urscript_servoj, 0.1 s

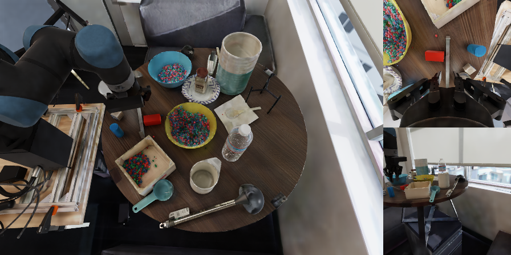R joints -196 -82 125 -129 -80 64, 457 53 84, -3 19 -98, -99 -16 0, 33. Camera 628 -313 607, 3 45 -89, 100 -6 0
servoj([-3.4175, -1.4268, 2.1846, -2.2465, -1.4024, 1.1252])
rq_move(157)

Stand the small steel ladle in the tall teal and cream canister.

servoj([-3.4215, -1.4219, 2.1926, -2.2585, -1.4023, 1.1211])
rq_move(156)
